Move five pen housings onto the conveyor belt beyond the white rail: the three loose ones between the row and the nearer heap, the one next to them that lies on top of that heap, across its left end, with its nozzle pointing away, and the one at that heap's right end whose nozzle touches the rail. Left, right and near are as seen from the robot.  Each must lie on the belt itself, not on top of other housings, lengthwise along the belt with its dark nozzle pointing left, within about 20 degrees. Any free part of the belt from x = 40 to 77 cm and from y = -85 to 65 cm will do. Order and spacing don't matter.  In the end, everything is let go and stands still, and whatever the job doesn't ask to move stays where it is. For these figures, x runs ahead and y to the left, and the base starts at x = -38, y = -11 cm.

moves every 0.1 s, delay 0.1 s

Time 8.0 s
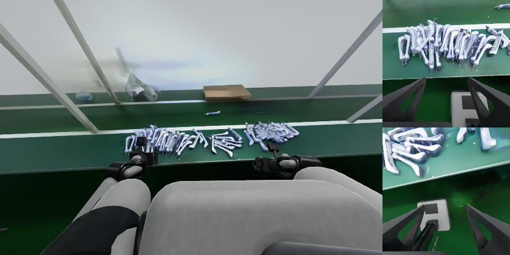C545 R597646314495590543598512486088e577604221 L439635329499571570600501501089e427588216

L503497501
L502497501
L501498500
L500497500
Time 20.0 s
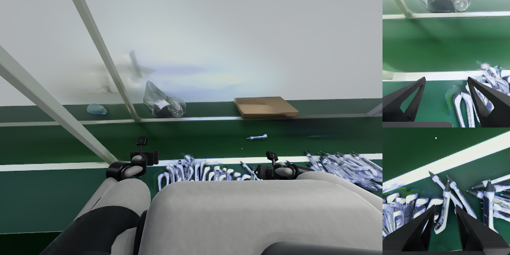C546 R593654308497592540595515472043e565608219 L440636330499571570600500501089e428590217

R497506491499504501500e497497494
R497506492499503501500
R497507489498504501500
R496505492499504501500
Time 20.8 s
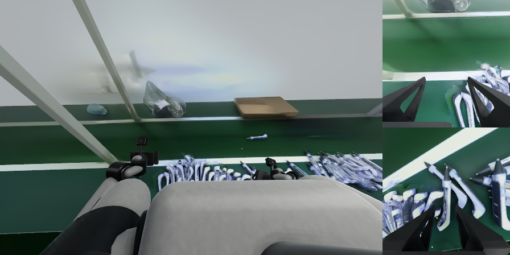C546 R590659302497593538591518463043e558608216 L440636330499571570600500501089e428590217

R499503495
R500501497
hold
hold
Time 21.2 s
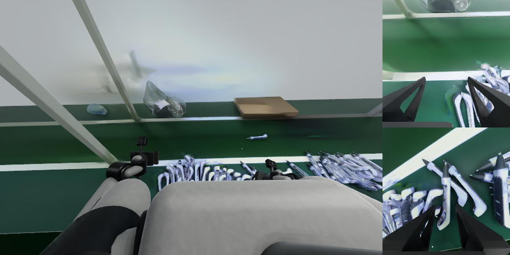C546 R589660301497593537591518462043e557608215 L440636330499571570600500501089e428590217

R499505498499501498500
R497510497498502495500
R495512497497501495500
R497513495497501495500
R500513497498501495500
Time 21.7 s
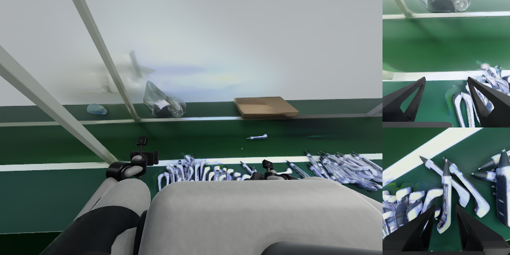C546 R588663301503593536591512461043e555608215 L440636330499571570600500501089e428590217

R499513497498501497500
R500512497
R500510499
R500509499e494500502
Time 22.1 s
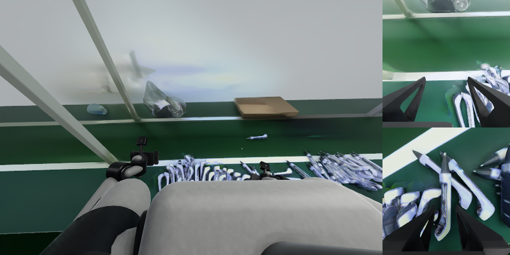C546 R588668301507594534591508459043e555608215 L440636330499571570600500501089e428590217

R500509499e493500502
R497508501
R497507501
R498504501500500501495
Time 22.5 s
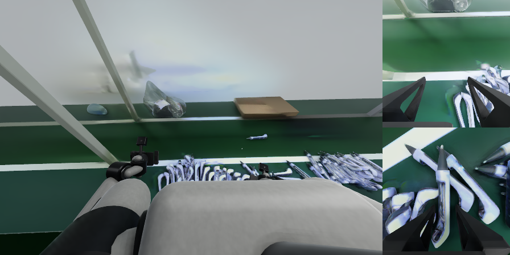C546 R588672300508594533591506459043e553608215 L440636330499571570600500501089e428590217

R498501501500500501495
R498500501500500501492
R498500501500500501492
R499500500500500500492
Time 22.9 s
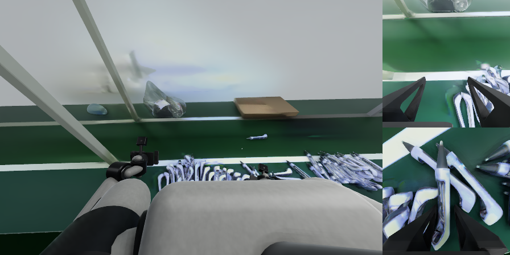C546 R588672300508594533591507459034e553608215 L440636330499571570600500501089e428590217

R499499501501500500492
R499499501501500500492
R500499501500499500492
R500499500500499500492
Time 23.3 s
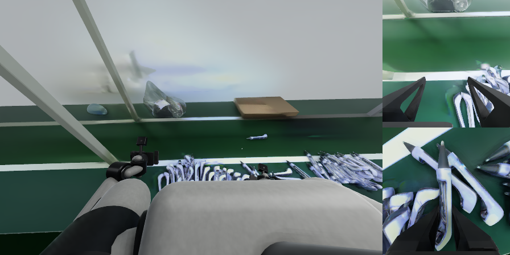C546 R588672300508594533591507459025e553608215 L440636330499571570600500501089e428590217

R499499500500500501495
R499499500500500501495
R500492500500500500506
R500486499
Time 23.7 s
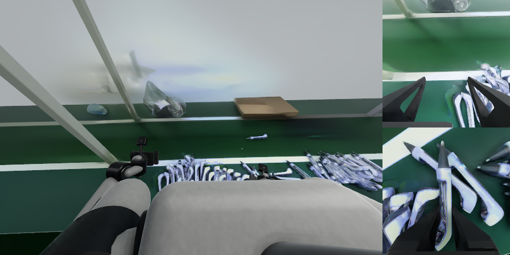C546 R587672300508594533591507459025e553608215 L440636330499571570600500501089e428590217

R501478504
R503474508
R502478515
R502483519
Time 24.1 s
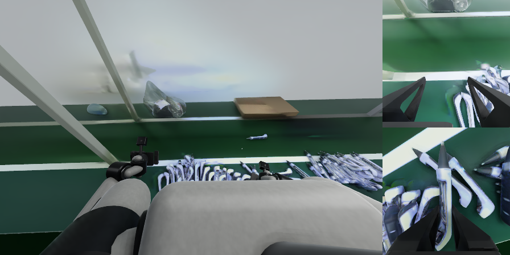C546 R587665302507594532591507460025e552609218 L440636330499571570600500501089e428590217

R502489516
R502492511
R501494509
R501495508
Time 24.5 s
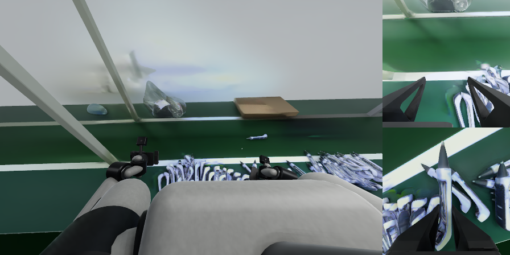C546 R588662307508594533591507459025e553610222 L440636330499571570600500501089e428590217

R501494507
R501494507
R501494507
R501495506
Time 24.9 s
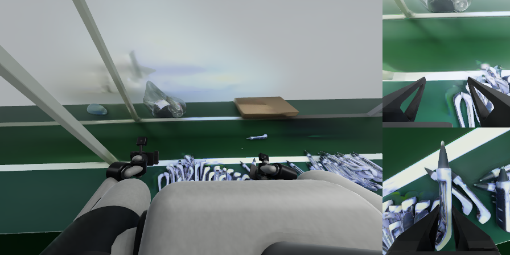C546 R587660309507594533591508459025e553611225 L440636330499571570600500501089e428590217

R502497503
R502498500
R502499499
R502498500
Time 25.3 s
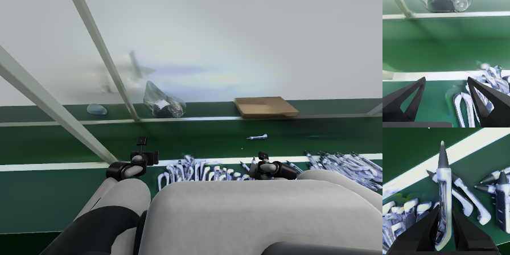C546 R587660311507594533591508460025e553611226 L440636330499571570600500501089e428590217

R502498499
R501498500
hold
hold
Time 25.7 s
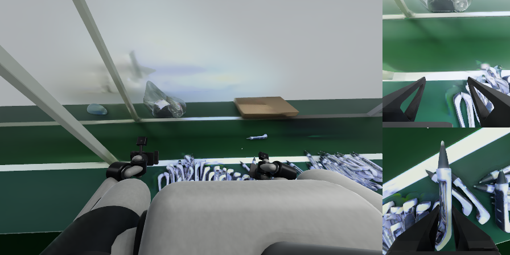C546 R587660310508594533591507459025e553611226 L440636330499571570600500501089e428590217

R493499511501492498500
R485499521502484496500
R482498527502479495500
R485497526502480494500
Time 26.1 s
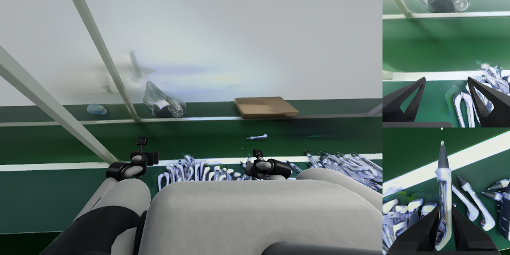C546 R583660315505594535596505472025e559611227 L440636330499571570600500501089e428590217

R484497527502479494500
R484498527502479494500
R484498528502480494500
R484497528502480494500
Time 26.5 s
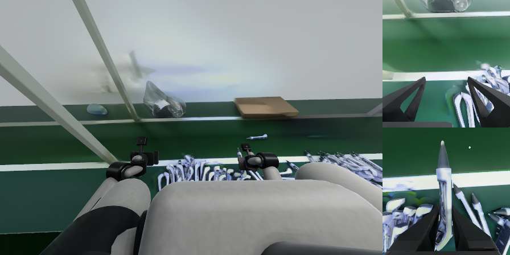C546 R575660325502593537600498500025e573608231 L440636330499571570600500501089e428590217

R484496528502479495500
R485496528503479495500
R486497528503480494500e527483530
R484497527502480494500e524481533
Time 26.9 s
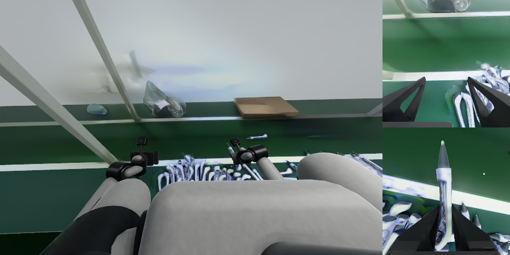C546 R566659337497592540595490531025e587602244 L440636330499571570600500501089e428590217

R484496528502480495500
R485495530503480494500
R487495530503480494500
R484496529502480495500
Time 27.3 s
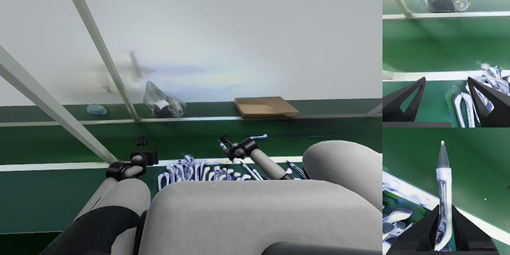C546 R559660346493591541584483552025e593595255 L440636330499571570600500501089e428590217

R486495529502480494500
R485494530503480494500
R484494530503480495500
R483495530502480495500
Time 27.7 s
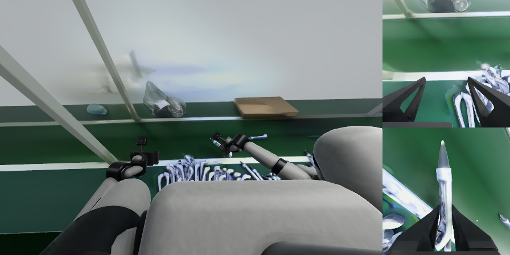C546 R552660356489591540564476573025e595586269 L440636330499571570600500501089e428590217

R480494530502480496500
R478493530502480496500
R479494529502480495500
R478496528502480495500
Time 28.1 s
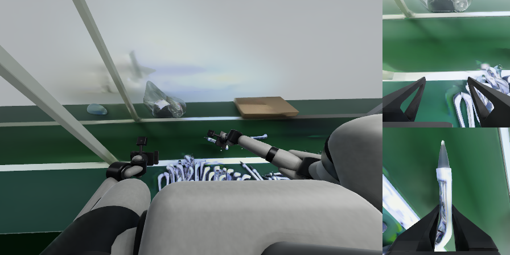C546 R545659368485591538537469588025e591579281 L440636330499571570600500501089e428590217

R478498527502479496500
R479501526501479496500
R481507525501480495500
R482510523501481495500
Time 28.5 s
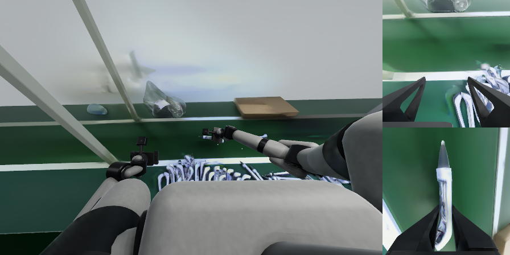C546 R538660377481591537512465593025e585576289 L440636330499571570600500501089e428590217

R486506512500488498500
R490508509499491499500
R494510511500492498500
R495513509500493498500
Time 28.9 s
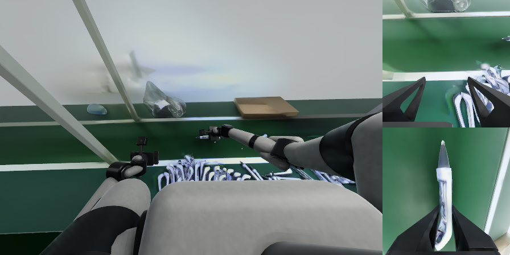C546 R535665384479592534494464593025e575576295 L440636330499571570600500501089e428590217

R491506503499495500500
R493504503
R498506503
R499508503
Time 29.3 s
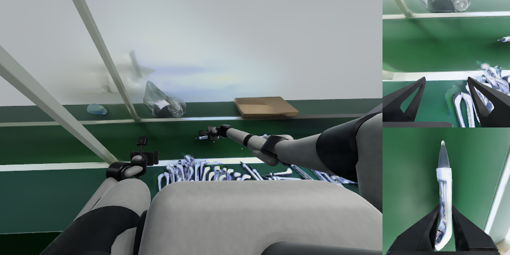C546 R533668386478592533490464593025e569576297 L440636330499571570600500501089e428590217

R497507501
R495506501
R496507501
R497507501
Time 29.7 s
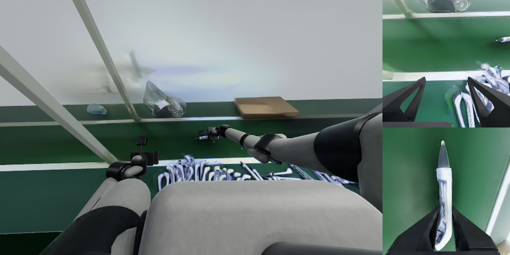C546 R533670387479592533490464593025e565576299 L440636330499571570600500501089e428590217

R496504499500499501514
R495502498500499501512
R498502497500499500509
R497503497
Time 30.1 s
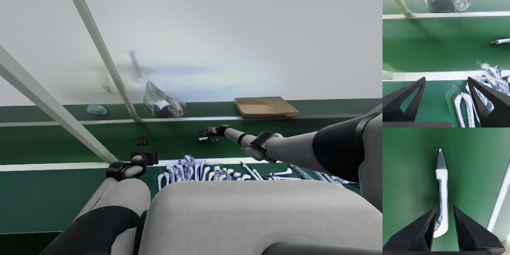C546 R533671388479592533490464593035e562575300 L440636330499571570600500501089e428590217

R498503497
R497502497
R500502497
R501501498
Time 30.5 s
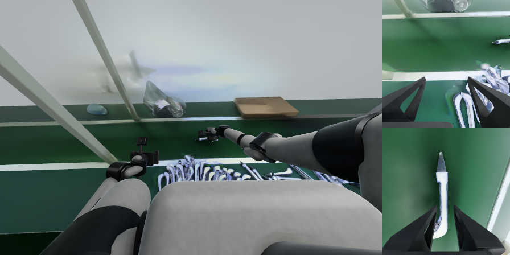C546 R532671388478592533489464593035e562576300 L440636330499571570600500501089e428590217

hold
hold
R501493497
R501487494
R508477491499504500500
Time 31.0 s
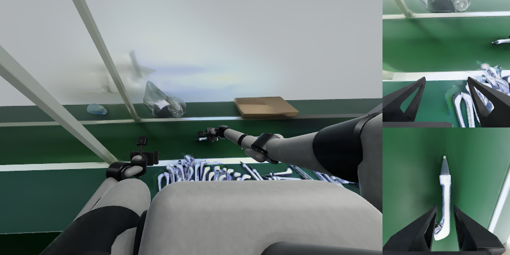C546 R530671385477592532488465593035e565576299 L440636330499571570600500501089e428590217

R515467492498509500500
R524467483496513501500
R528473474495517501500
R535487470494518501500
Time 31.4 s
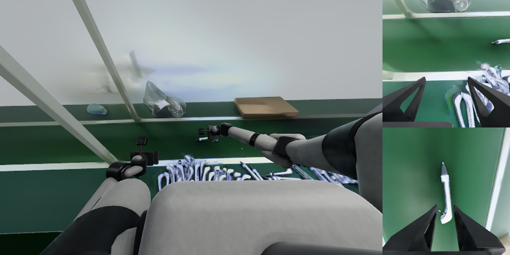C546 R533660380478592533502467594035e579573294 L440636330499571570600500501089e428590217

R534494472495516501500
R525500478496512501500
R526503476496512501500
R526500475496514502500
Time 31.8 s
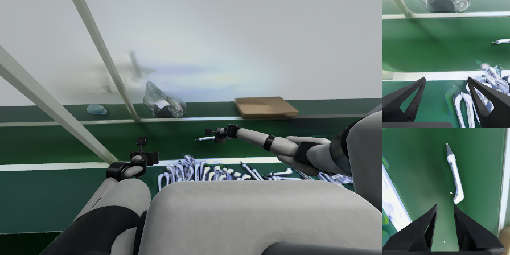C546 R544657370483594531521473594035e591572287 L440636330499571570600500501089e428590217

R522500479496512501500
R527502478495512501500
R526500475495514502500
R523500478496512501500
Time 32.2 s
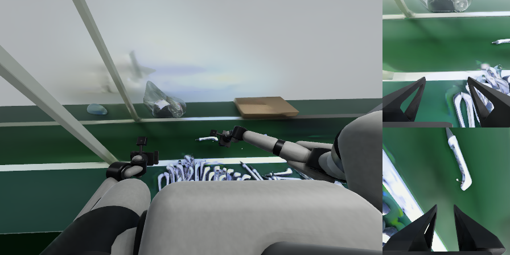C546 R552657362485594529538478590035e597572282 L440636330499571570600500501089e428590217

R525502476496512501500
R525501473496514502500
R523501477496512501500
R524503475495512501500
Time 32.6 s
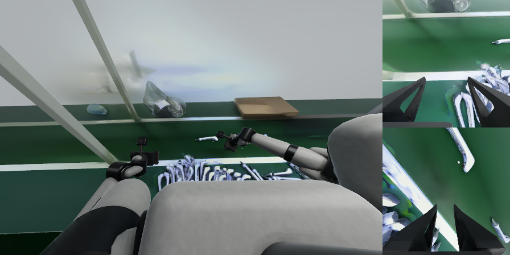C546 R561657354487595528553483583035e603572275 L440636330499571570600500501089e428590217

R524501473495514502500
R522500477496511501500
R524504474495511501500
R524502472495514503500
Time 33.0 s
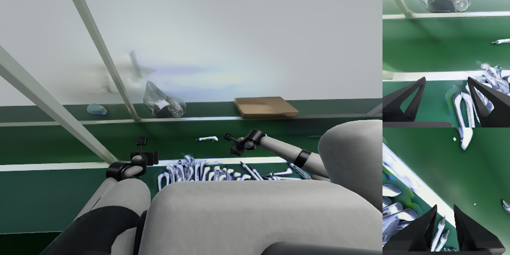C546 R569657346488596525567489574035e608572268 L440636330499571570600500501089e428590217

R523502476495512501500
R523505473494511501500
R519504474495511502500
R521504475496511501500
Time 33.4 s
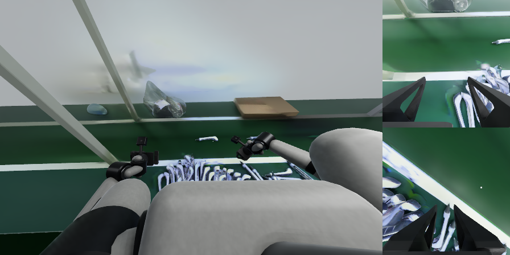C546 R577658337489597522579495561035e611572261 L440636330499571570600500501089e428590217

R518505478496508500500
R512504482496506501500
R509503486497504501500
R508501490499503500500
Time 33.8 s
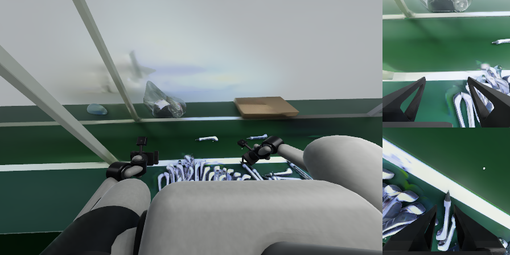C546 R585660330490598519586499552035e614571256 L440636330499571570600500501089e428590217

R506501492499503501500
R505501493499503501500
R506501494
R506501493499502500500
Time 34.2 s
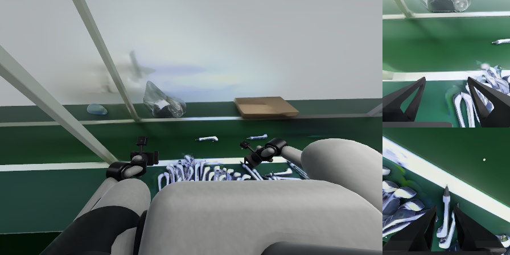C546 R587661328490598518587499549035e615570254 L440636330499571570600500501089e428590217

R505500493499502501500
R502499496
R501499498
hold
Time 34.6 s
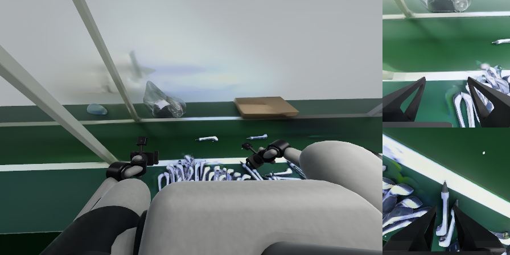C546 R589661325490598518588500547035e615570253 L440636330499571570600500501089e428590217

R498498500
R499498500
R499498500
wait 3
R499505500
R499511500
R499514500499501500500
R497515498
R497514500
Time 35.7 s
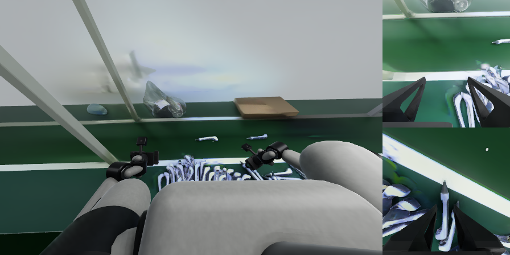C546 R589665325491598518589500546035e614572253 L440636330499571570600500501089e428590217

R499512501
R498510503
R498509502
R498508502
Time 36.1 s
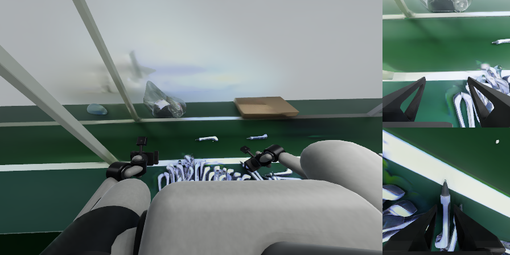C546 R589671325491598517589500546035e612575253 L440636330499571570600500501089e428590217

R498507502
R498504502500499500495
R498500502500499500495
R498499502500499500495
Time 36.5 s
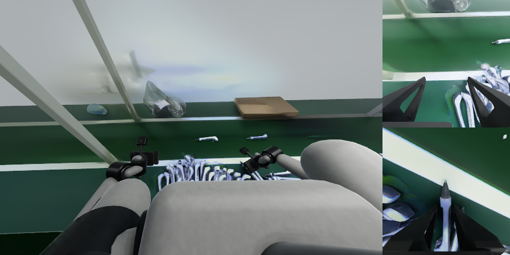C546 R588673325491598517589500546031e611577253 L440636330499571570600500501089e428590217

R499499502500500500492
R499499502500500500495
R499499501500500500492
R500499501500499500492
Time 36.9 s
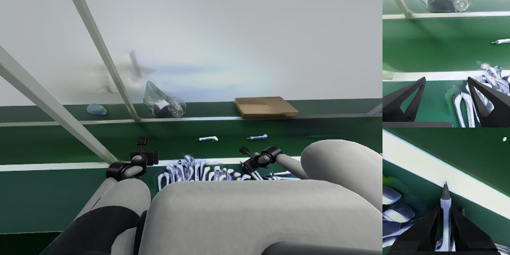C546 R588673325491598517589500546024e611577253 L440636330499571570600500501089e428590217

R500499500500499500492
R500499500500500500492
R500499500500500500495
R500499500500500500495
